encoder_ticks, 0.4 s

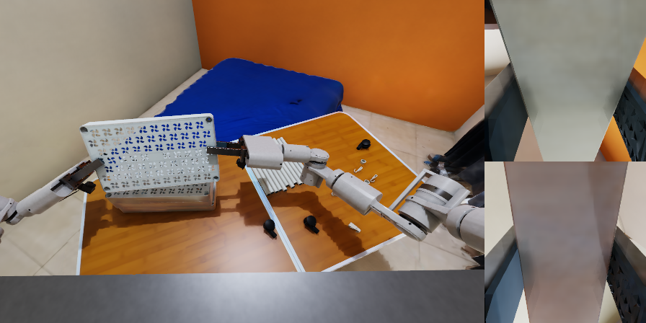R joints -47 88 40 -47 140 62 98, 459 80 248, -3 99 16, -90 -10 42, 35. L joints -96 -64 82 -69 -140 91 -109, 423 372 240, 29 -86 42, 90 9 -43, 34. Torso joints 97. Base. Camera 61 0 668, 64 -1 -77, -1 -100 0
1516,3050,2505,1514,3641,2752,3161,35,951,1323,2985,1257,454,3086,811,34,97,0,0,2048

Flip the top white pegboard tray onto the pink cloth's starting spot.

1528,3049,2522,1542,3632,2813,3036,0,913,1290,2979,1301,478,3153,938,0,97,0,0,2048
